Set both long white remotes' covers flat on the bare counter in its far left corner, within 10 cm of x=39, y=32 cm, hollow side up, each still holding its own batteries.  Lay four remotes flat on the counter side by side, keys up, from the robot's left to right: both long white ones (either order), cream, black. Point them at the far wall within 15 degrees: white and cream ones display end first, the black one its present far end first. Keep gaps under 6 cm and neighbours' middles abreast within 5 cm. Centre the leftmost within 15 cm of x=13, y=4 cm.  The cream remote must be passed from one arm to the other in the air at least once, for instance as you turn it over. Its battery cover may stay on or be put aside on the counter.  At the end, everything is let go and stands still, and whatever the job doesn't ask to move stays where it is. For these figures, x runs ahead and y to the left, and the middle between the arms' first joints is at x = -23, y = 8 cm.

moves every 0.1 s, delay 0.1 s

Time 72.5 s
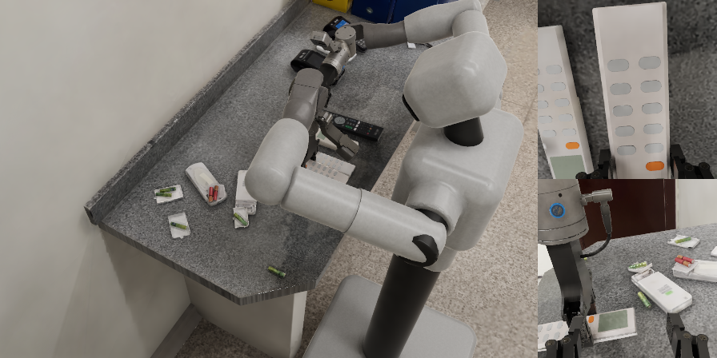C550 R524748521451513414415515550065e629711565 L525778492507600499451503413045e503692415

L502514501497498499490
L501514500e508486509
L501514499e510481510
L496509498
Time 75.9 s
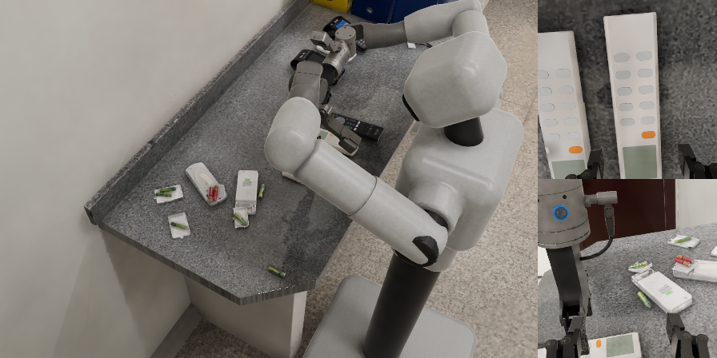C550 R524749521451513414415515550066e629711565 L527771493509600496453501412060e511678420

L496479501
L499490501
L499496501e506493501
Le505494502
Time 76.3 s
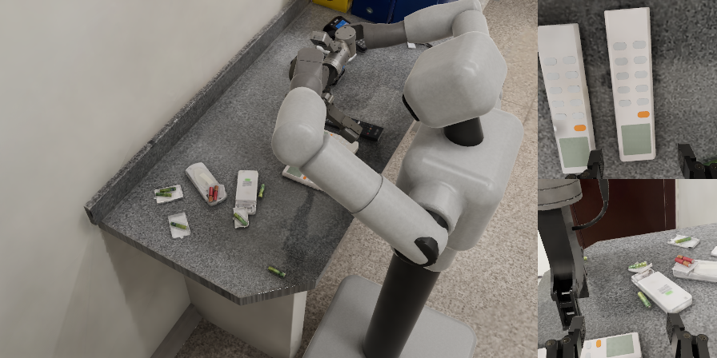C550 R524749521451513414415515550066e629711565 L526766493508600496453501412060e513673419

hold
hold
hold
hold
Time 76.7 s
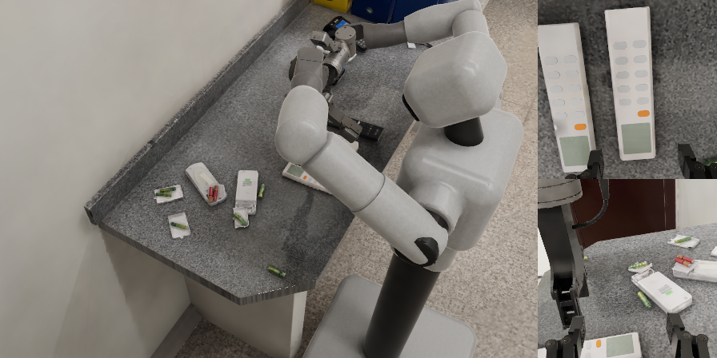C550 R524749521451513414415515550066e629711565 L526766493508600496453500412060e514672419

hold
hold
hold
hold
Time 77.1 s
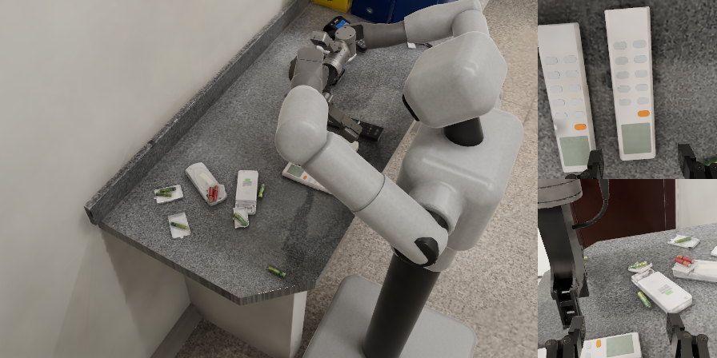C550 R524749521451513414415515550066e629711565 L526766493508600496453500412060e514672419

hold
hold
hold
hold
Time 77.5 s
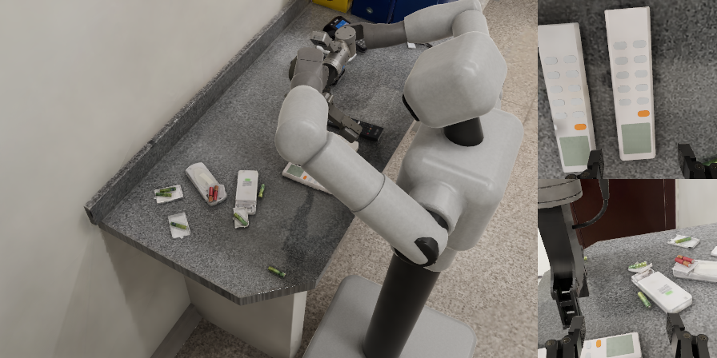C550 R524749521451513414415515550066e629711565 L526766493508600496453500412060e514672419

hold
hold
hold
hold
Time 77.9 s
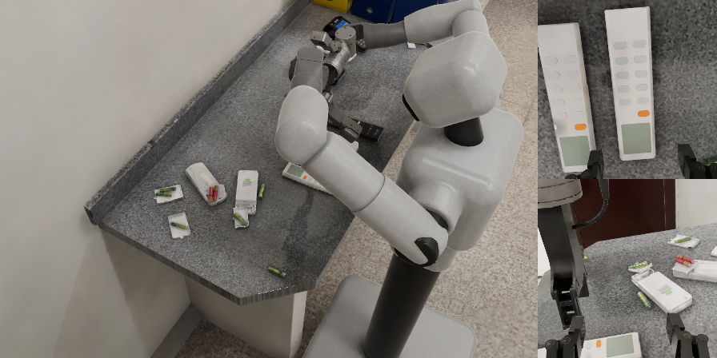C550 R524749521451513414415515550066e629711565 L526766493508600496453500412060e514672419

done
